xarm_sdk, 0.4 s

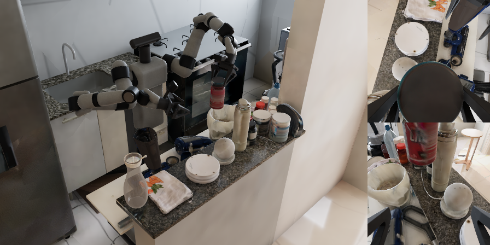R 386 -83 407, 40 85 -34, 91 -42 1, 89. L 442 76 502, 11 -63 -77, -98 -18 1, 64. Camera 1431 -1022 1284, -62 55 -56, 67 75 0
right.set_servo_cartesian([386.4, -83.2, 407.5, 178.7, -70.3, 66.1])
right.set_gripper_position(842)
left.set_servo_cartesian([441.8, 75.8, 501.9, 179.3, -40.0, -79.1])
left.set_gripper_position(603)

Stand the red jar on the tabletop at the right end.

right.set_servo_cartesian([386.4, -83.3, 407.5, 178.7, -70.3, 66.1])
right.set_gripper_position(848)
left.set_servo_cartesian([429.7, 27.3, 486.9, 179.5, -40.0, -79.3])
left.set_gripper_position(215)
